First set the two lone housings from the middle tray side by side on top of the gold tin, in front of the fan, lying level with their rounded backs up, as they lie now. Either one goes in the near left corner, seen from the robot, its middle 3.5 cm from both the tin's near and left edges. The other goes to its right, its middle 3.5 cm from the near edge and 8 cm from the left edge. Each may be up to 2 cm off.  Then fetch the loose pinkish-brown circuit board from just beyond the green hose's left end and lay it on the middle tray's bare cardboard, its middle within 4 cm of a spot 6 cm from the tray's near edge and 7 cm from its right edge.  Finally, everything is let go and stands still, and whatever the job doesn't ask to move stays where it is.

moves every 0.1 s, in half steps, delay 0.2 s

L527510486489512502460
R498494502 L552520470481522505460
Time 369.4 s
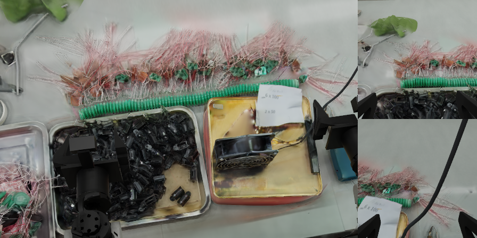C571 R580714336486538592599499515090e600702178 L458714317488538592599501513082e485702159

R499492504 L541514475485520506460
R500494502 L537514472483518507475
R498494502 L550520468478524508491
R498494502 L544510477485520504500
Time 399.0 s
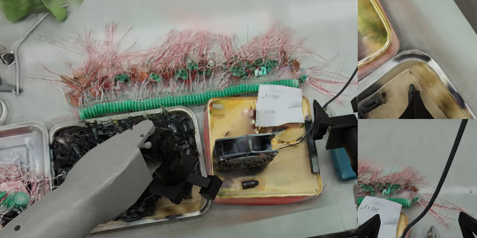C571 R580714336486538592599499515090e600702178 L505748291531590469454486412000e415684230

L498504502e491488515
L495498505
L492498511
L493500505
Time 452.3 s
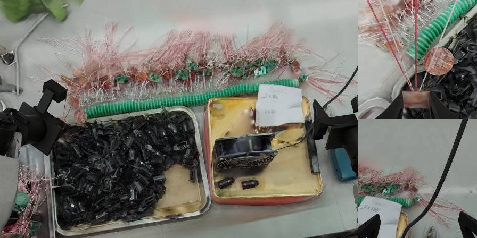C571 R580714336486538592599499515089e600702178 L437738326530588538583496444028e418690196

L548500468503496494490
L548506466
L553500464502498498490
L561488464506498499490
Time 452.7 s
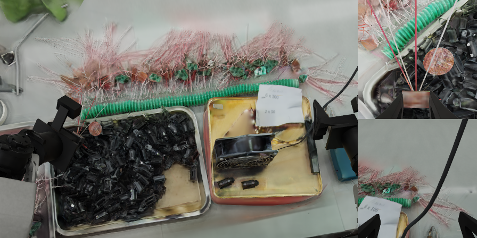C571 R580714336486538592599499515089e600702178 L446738319532586540584494446028e424693188

L543494475
L546504469
L550500468
L563494464
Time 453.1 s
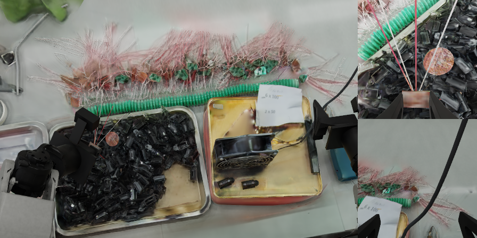C571 R580714336486538592599499515089e600702178 L456737313532585542584495446028e429695182

L548494478
L549502474e632552474
L557500473e657556474
L575498466e664548465
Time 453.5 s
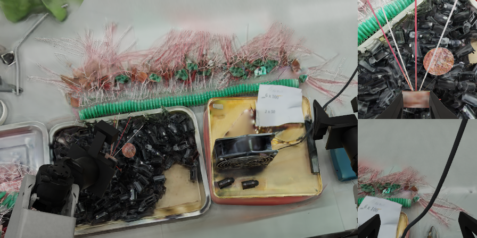C571 R580714336486538592599499515089e600702178 L464737307532585542583496445028e439698177

L576494470e635534472
L577498462e618522465
L578500461e602510461
L577498462
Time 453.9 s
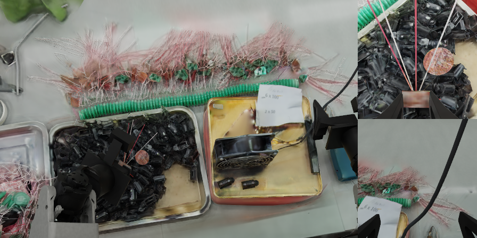C571 R580714336486538592599499515089e600702178 L474736303530585542584497446028e457704172

L548496480
L540496480e565500479
L541498476e582498473
L563494474
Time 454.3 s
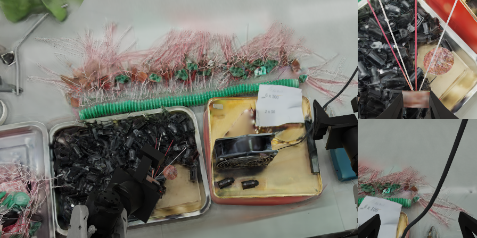C571 R580714336486538592599499515089e600702178 L485737296529586542584497446028e473704164

L565494475499500494490
L527512484e570492484
L503524496e579494491
L516522501e582494496
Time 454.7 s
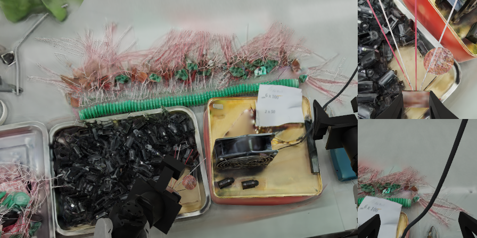C571 R580714336486538592599499515089e600702178 L495738290531586541583496445028e483703161

L529520495
L513518496
L505516497
L502514500e540494501
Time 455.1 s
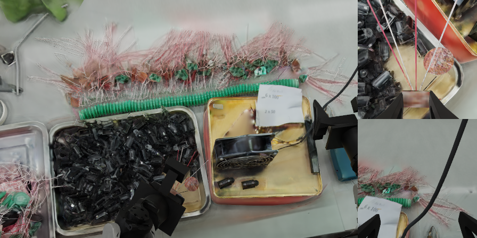C571 R580714336486538592599499515089e600702178 L498741290532585542584495446028e493702160

L506512501e546494502
L512512500
L512508500
L502504500
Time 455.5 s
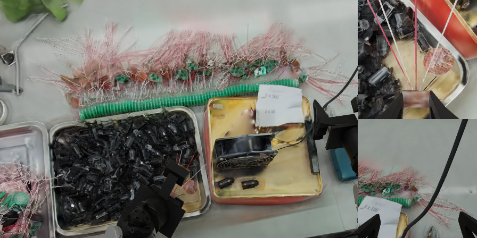C571 R580714336486538592599499515089e600702178 L498743290531585542584496446028e498701159

L497500504
L497500506
L497500506
L499498506
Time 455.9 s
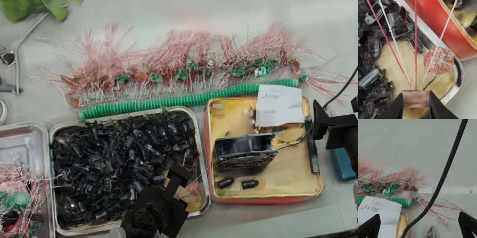C571 R580714336486538592599499515089e600702178 L499744289531585542584496446028e499701159

L499498504
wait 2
L500510502
L500520502
L500526502
L500524502
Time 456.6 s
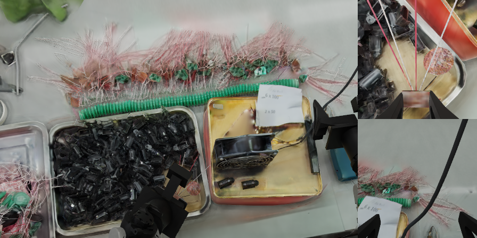C571 R580714336486538592599499515089e600702178 L498746290531585542584496446028e499701159

L500520500
L500518500
L500514500
L500512500
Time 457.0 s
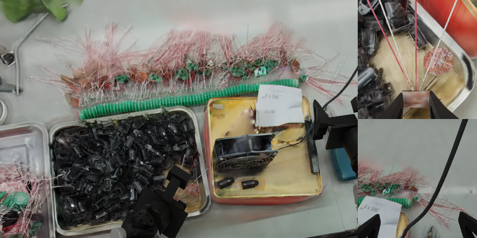C571 R580714336486538592599499515089e600702178 L498750290531585542584496446028e500701160

L500506500502500500514
L500502500500500500507
Le490502498
hold
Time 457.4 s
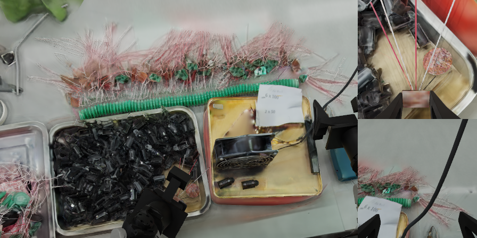C571 R580714336486538592599499515089e600702178 L498752290531585543584496446036e501701160

hold
L496502497
hold
L498482498
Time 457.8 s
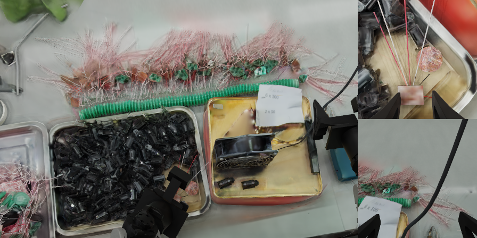C571 R580714336486538592599499515089e600702178 L499752290532585542584495446035e500701159

L496460497
L486428498502500500515
L476408500502500500515
L449414512502502500529
L427428522502502502521
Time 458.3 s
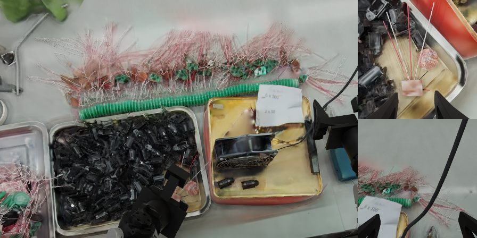C571 R580714336486538592599499515089e600702178 L497741288532585542585494447048e495702160

L443456523503500505511e484516532
L484482511e515506517
L517494505
L519498497
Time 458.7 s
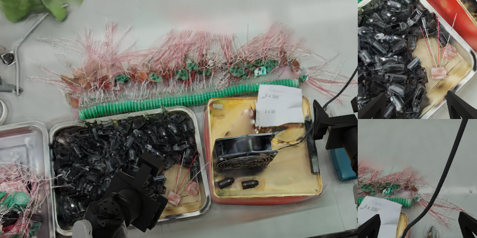C571 R580714336486538592599499515089e600702178 L485731293528585543585498447068e488704164

hold
hold
hold
hold
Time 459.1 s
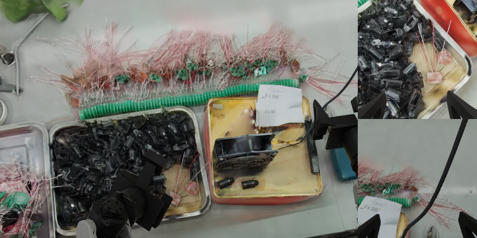C571 R580714336486538592599499515089e600702178 L487731293531585543585496447068e491704164

hold
hold
hold
hold
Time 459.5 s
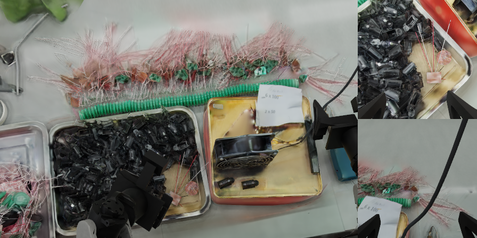C571 R580714336486538592599499515089e600702178 L487731292531585543584496447068e491704164

hold
hold
hold
hold
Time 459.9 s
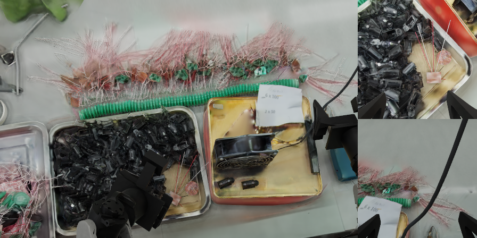C571 R580714336486538592599499515089e600702178 L487731292531585543584496446068e491704164

hold
hold
hold
hold
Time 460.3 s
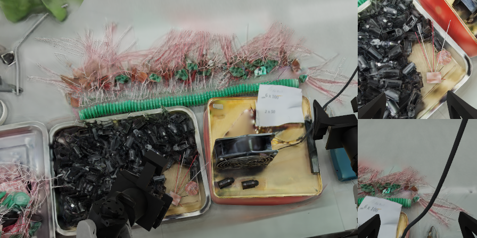C571 R580714336486538592599499515089e600702178 L487731292531585543584496446068e491704164

done
